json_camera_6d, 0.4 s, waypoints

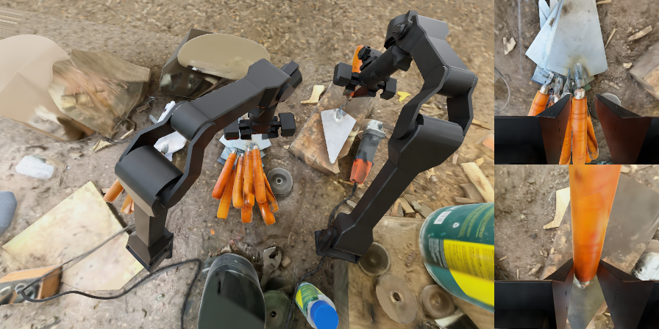R 334 -232 649, -15 15 98, 97 22 11, 22. L 29 -80 589, -4 28 96, 100 -7 6, 30. Camera 695, 4 -27 -96
{"right": {"position": [0.334, -0.232, 0.649], "rotation": [0.204, -0.963, 0.176, 0.968, 0.225, 0.111], "gripper": 0.022}, "left": {"position": [0.029, -0.080, 0.589], "rotation": [-0.083, -0.957, 0.279, 0.996, -0.069, 0.060], "gripper": 0.030}}

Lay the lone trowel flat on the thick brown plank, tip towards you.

{"right": {"position": [0.333, -0.227, 0.669], "rotation": [0.196, -0.965, 0.176, 0.969, 0.218, 0.113], "gripper": 0.000}, "left": {"position": [0.029, -0.073, 0.614], "rotation": [-0.080, -0.956, 0.283, 0.996, -0.067, 0.055], "gripper": 0.030}}
